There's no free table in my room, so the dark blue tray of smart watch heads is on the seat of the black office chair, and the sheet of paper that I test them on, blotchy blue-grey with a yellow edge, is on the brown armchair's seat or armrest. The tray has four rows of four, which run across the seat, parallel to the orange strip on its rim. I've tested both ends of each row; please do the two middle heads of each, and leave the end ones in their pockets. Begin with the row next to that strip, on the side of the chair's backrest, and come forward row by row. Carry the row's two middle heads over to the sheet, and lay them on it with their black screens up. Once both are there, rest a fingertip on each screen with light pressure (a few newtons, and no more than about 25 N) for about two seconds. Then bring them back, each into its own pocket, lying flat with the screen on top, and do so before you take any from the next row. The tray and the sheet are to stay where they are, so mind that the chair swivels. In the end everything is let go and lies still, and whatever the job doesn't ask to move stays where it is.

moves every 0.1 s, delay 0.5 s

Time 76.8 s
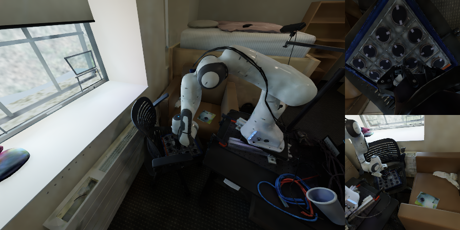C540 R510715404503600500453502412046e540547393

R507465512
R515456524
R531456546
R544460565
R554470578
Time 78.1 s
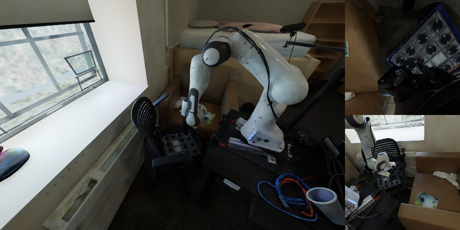C540 R530699437504600501451503413045e553531417

R549501587499497501490
R548503587499496501490
R547505586498496501490
R546513586498496501490
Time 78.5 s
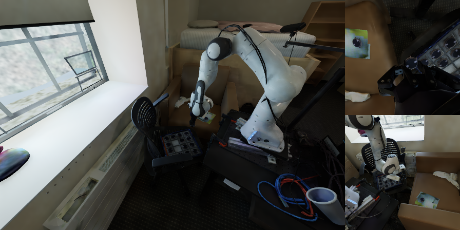C540 R547698461502600501451502413045e567531435

R545520586498497501490
R541534580498497502490
R536547574498497502490
R524558557499497502490
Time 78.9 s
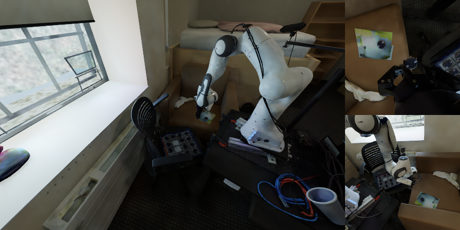C540 R564696486501600502451502413045e584531447

R514565543499497502490
R503562527499497501490
R497555518499497501490
R495543513500497501490
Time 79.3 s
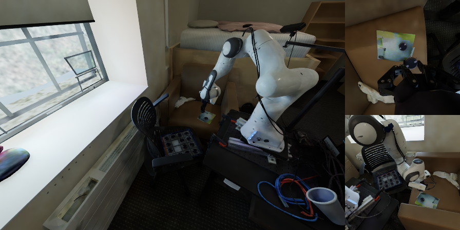C540 R579698509501600501451502413045e599537454

R496534512500497501490
R498525510500497500490
R498520509499497500490
R499514507499497500490
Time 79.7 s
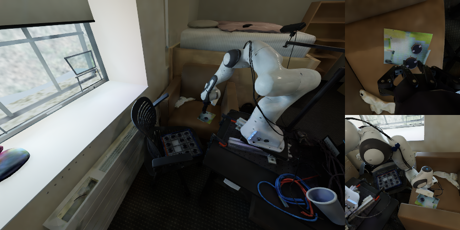C540 R586712520501600500451501413045e605553457

R498511506499497500490
R499508505499497500490
R499507504499497500490
R499507504499497500490
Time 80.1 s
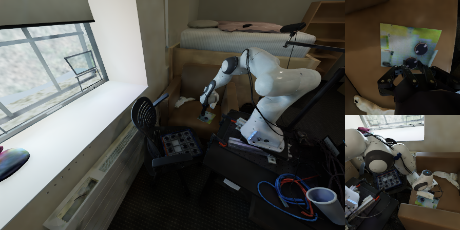C540 R585720521500600501451501413045e605563457

R499507503499497500490
R499506503
R499505503
R500503502
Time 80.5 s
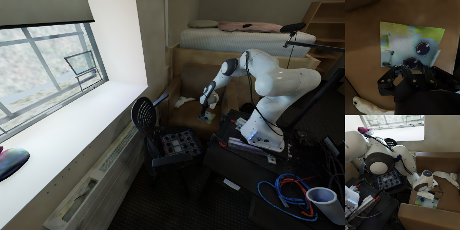C540 R585722522500600501451501413045e605565457

hold
hold
hold
hold
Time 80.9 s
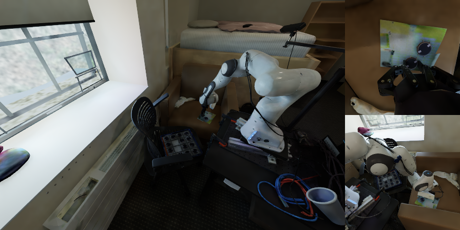C540 R585723522500600501453501412045e605567456

R501500499500500500516
R500499499500500500516
R501494499500500500516
R501488500500500500508
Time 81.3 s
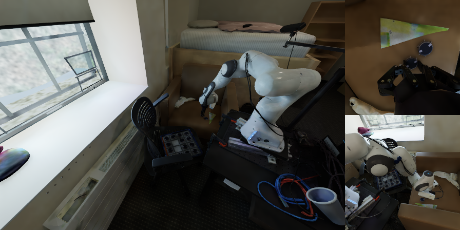C540 R584723523500600501453501412045e605568456

R500482500
R500476500
R499475499500500500474
R500477496499500500474
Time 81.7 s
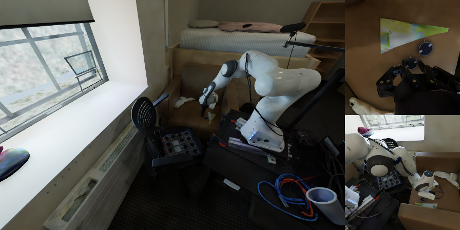C540 R585723523500600500453500412057e605568456

R500482493499500500460
R501487491498500500460
R501493490498500500462
R501498491498500500472
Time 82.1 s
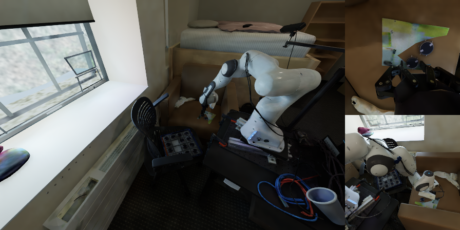C540 R585722524500600501453501412059e606567456

R501502492499500500482
R500506493499500500492
R500509494
R500512496
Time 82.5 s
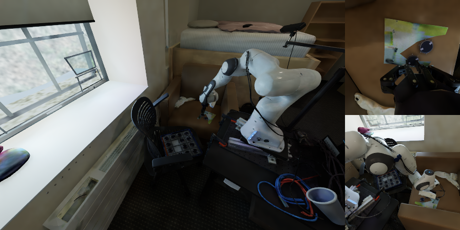C540 R584720525500600502453501412028e606565457

R499509498
R499508498
R499508498
R499508498
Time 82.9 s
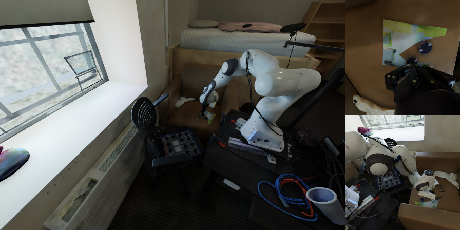C540 R585721523500600501453500412000e606565457

R499508497
R499508497
R500508497
R500508497
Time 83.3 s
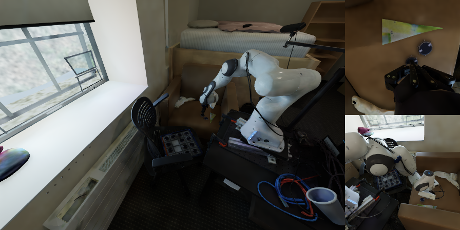C540 R585722523500600501453500412000e606566457

R500508497
R500508497
R500508497
R500508497
R500508497
R500508497
R500508497
R500508497
R500508496
R500508496
R500508496
R500508496
R500508496
R500508496
R500495496
R500482496
R502475492
R504469486
R510471472
R516474459
R519482452
R522488450
R519493461
R515496472
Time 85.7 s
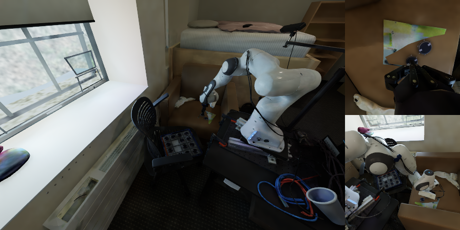C540 R585719523500600501453501412000e606563457

R510497484
R507499492
R506501496
R506505497
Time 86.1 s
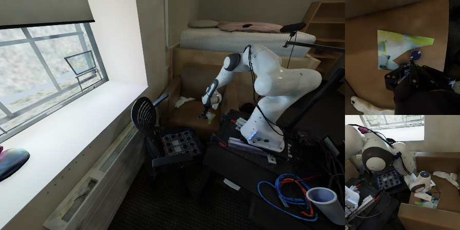C540 R588718515499600500454500411000e607558458

R506508498
R505511500
R505509502
R505509502
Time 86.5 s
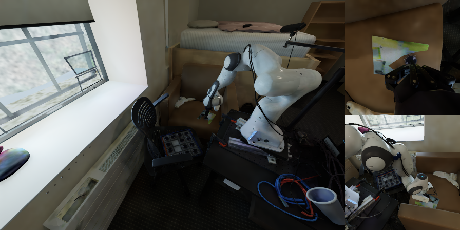C540 R590720508499600499454499411000e608557458

R505508502
R505508502
R505508501
R505508501
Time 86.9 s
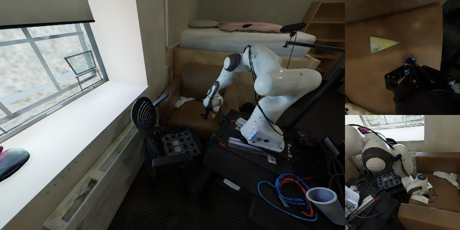C540 R590721507499600499454498411000e608558458

R505508501
R505508501
R505508501
R505508501
R505508501
R505508501
R505508501
R505508501
R505508501
R505508501
R505508501
R505508501
R505508501
R505508501
R505508501
R505508501
R505498501
R505488501
R505484501502500499514
R505480500502500499509
R506482500501500499540
R506484499501501499540
R506488497501501499540
R506493495500501499540
R506497495500501498540
R506501495500501498539
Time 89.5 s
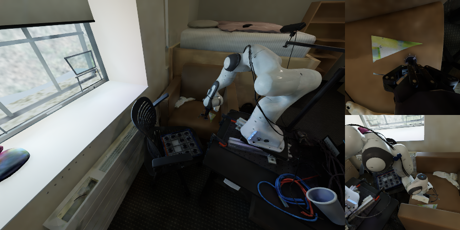C540 R590721509499600500454499411012e608558458

R506505495500501499530
R506508496501501499521
R506509499501501499511
R505508501
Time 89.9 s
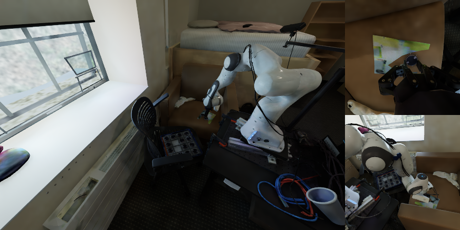C540 R590720509499600500454499411045e608558458

R505505503
R505502504
R505499504
R505498504
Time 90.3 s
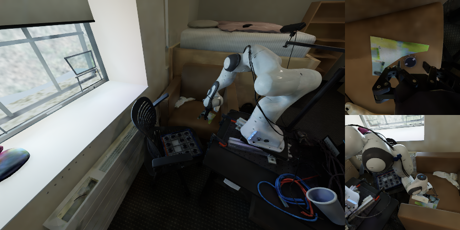C540 R590722508499600499454498411078e608559458

R505497503
R505498503
R504498502
R503498501
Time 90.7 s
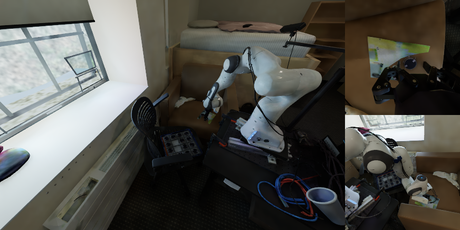C540 R590724507499600499454498411079e608561458

R501498500
R500498499
R499498498
R499499497
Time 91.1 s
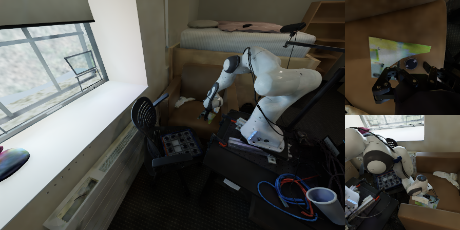C540 R591724508499600499454499411079e608561458

R499499497
R500499497
R500498498
R501498499
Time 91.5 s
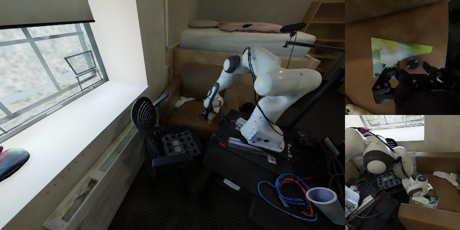C540 R592724509499600500454500411079e608561458

R501498500
R500498500
R500498500
R500498500
R500498500500500500460
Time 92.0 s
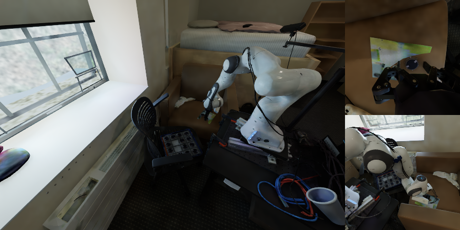C540 R591724508499600501454500411079e608561457

R500498500500500500460
R500499500500500500460
R500499500500500500461
R500500500500500500471
R500500500500500500481
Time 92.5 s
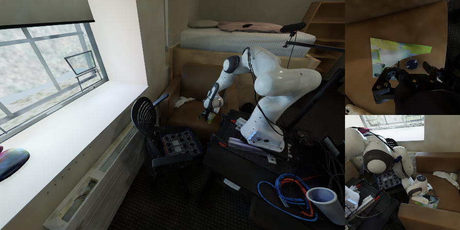C540 R592724508500600501453500412077e608561457

R500497500500499500481
R500494500500499500481
R500485500
R500477500
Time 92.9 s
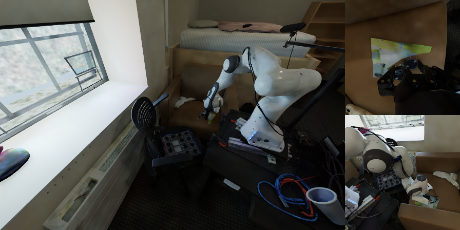C540 R592723508500600501453500412045e607560457

R495462495
R490449489
R475442472
R462439457
R448449441499500498490
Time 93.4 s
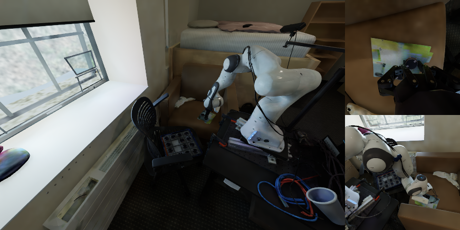C540 R592722508500600501453500412045e607558458

R440460430
R435475426
R434485426
R435492429
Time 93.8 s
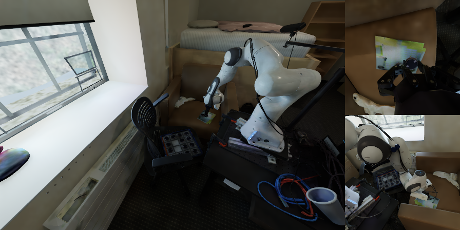C540 R589712507499600501454501411045e606549457

R436495432
R436496435500501498490
R435496436
R432497437
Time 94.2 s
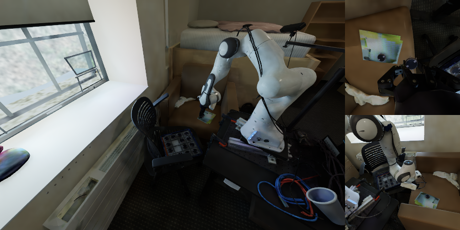C540 R568700486500600500454500411045e589534449

R431497437
R431499437
R430501437500500499490
R433505441
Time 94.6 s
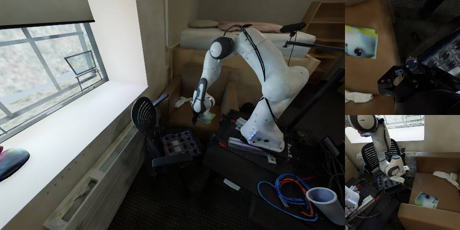C540 R551699466501600500454500411045e572531439

R435510446
R445516457
R454523467
R468531481
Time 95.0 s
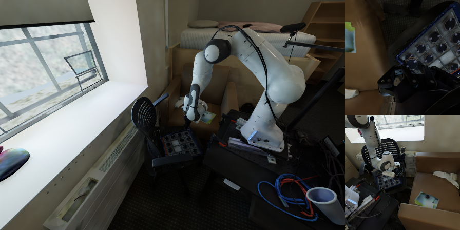C540 R529698442502600501453502412045e555531421

R477536490
R486537498
R490536502
R492533503
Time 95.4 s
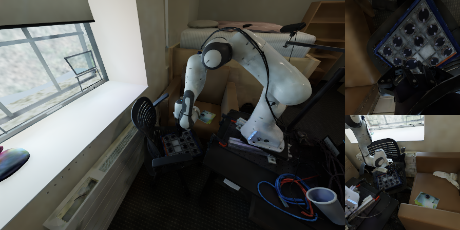C540 R512698424502600501454502411045e547531406

R492530503
R491526502
R491524501
R491522501
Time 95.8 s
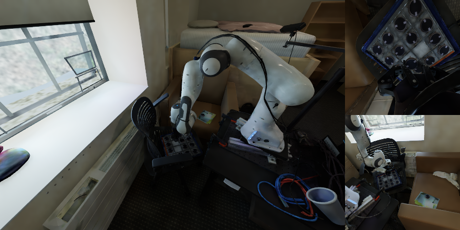C540 R507703419502600501453502412045e544537401

R492521500
R492518500
R493515500
R492513500
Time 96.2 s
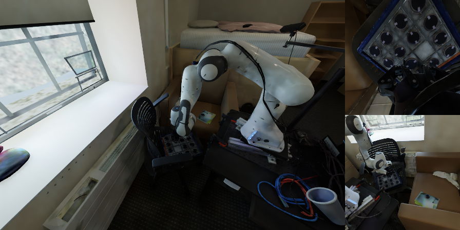C540 R507709420502600501453502412045e543542402

R493511500
R493511500
R493511500
R494510500
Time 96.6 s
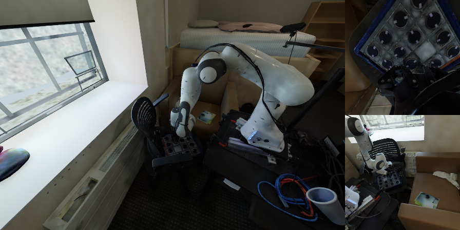C540 R507711420503600501453502412045e542545402

R495508499
R496504499
R498501499
hold
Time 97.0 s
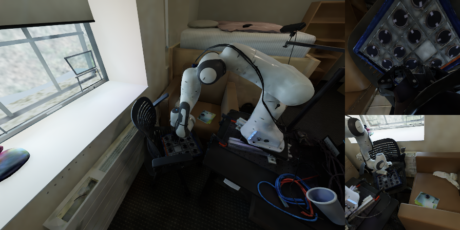C540 R506712420502600501453502412045e542546402

R500498499
R501498499
R501498499
R501498499
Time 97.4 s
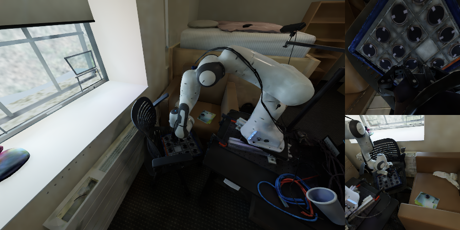C540 R505715420503600501453502412045e542549402

R501498499
R501498499
R501498500
R502498500
R502498500
R501498500
R501498499
R501498499
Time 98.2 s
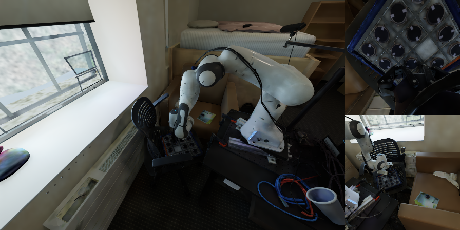C540 R504715420503600500453502412045e542549402

R501498499500500499535
R501497500500500499534
R501494500500500499534
R501492500501500500525
R502485501501500500515
R503479502501500500506
R511472513
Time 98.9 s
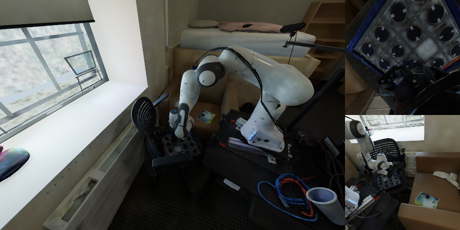C540 R504715420503600500453501412050e542549402

R519467524
R534469543
R547473558
R556481570
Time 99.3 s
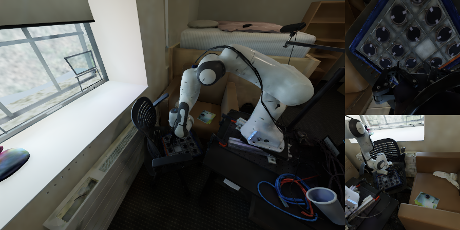C540 R504713420503600500453501412079e543546403

R560487575
R560493576501497502500
R558496575501497503500
R556498574501497503500
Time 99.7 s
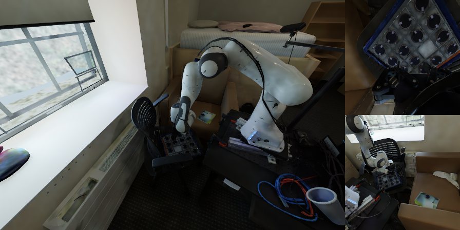C540 R509705426504600500452502412079e545539407

R554499574502497503500
R553500573502497503500
R550500575502497503500
R549502577502497503500
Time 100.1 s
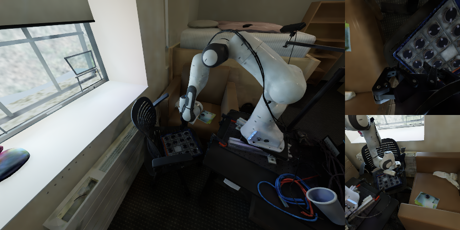C540 R527701448505600499451501413079e556534423

R549503578501497503500
R549506578501497502500
R549509578500498502500
R548518578500498502500
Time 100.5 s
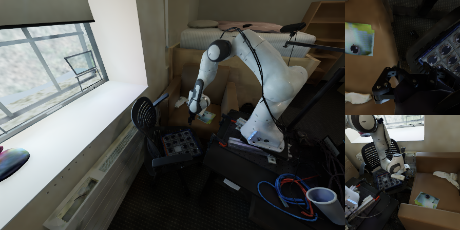C540 R546700470504600499451501413079e570534438

R546527578500497503500
R539541571501497503500
R532553563501497503500
R519562547501497502500
